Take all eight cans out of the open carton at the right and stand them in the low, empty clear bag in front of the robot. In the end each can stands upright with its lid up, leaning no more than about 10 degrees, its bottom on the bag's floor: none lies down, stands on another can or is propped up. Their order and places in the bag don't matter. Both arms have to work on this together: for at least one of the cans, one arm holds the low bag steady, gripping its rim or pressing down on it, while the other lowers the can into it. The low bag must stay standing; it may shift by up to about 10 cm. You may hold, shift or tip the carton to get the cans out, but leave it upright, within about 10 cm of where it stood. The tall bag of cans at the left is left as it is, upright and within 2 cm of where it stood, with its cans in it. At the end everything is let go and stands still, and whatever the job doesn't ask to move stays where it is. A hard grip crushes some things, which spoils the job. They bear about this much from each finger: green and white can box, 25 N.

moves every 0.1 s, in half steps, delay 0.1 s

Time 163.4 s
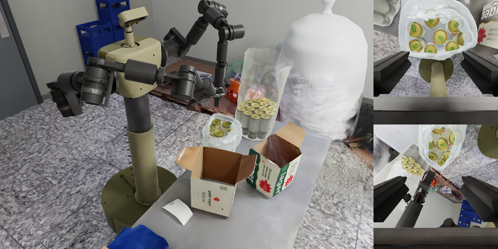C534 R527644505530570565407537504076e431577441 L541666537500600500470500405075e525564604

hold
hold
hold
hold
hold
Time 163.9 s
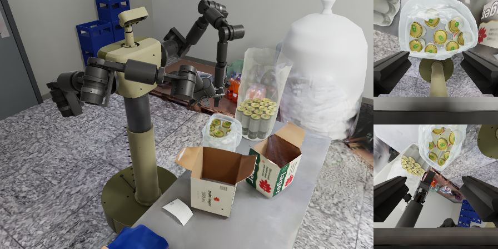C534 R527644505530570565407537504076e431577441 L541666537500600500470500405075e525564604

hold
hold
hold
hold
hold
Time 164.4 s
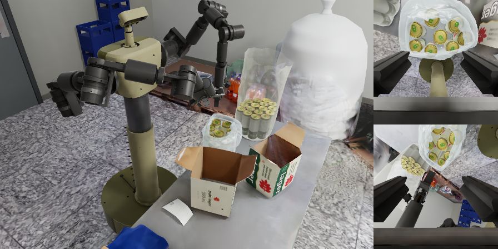C534 R527644505530570565407537504076e431577441 L541666537500600500470500405075e525564604

hold
hold
hold
hold
hold
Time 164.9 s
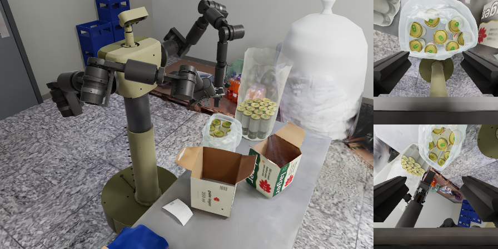C534 R527644505530570565407537504076e431577441 L541666537500600500470500405075e525564604

done
